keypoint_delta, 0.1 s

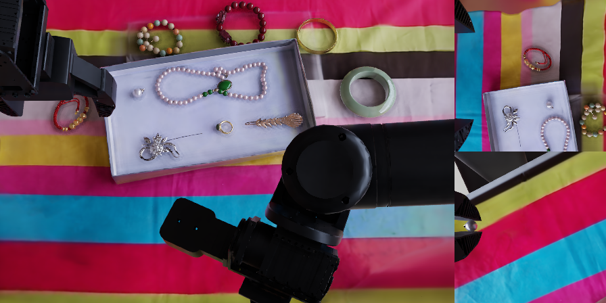R 47 791 101, 0 100 0, 41 0 91, 13. L -207 694 300, 0 100 0, 100 0 -1, 94. Camera 851, -1 94 34, 100 1 0

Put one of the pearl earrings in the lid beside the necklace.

R506494527497501510490500498 L500500500496500500505500500
